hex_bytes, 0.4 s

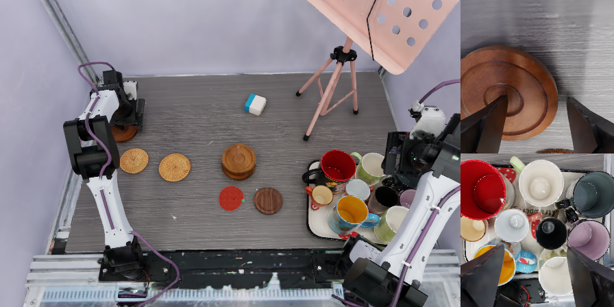R 400 696 367, 5 77 63, 100 -1 -7, 65. L -381 931 660, -4 93 38, 100 5 -2, 62. Camera 951, -2 86 50, 100 2 0

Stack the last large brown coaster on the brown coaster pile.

8008008008008008003E880B7F87FC7F480D7FDBC6
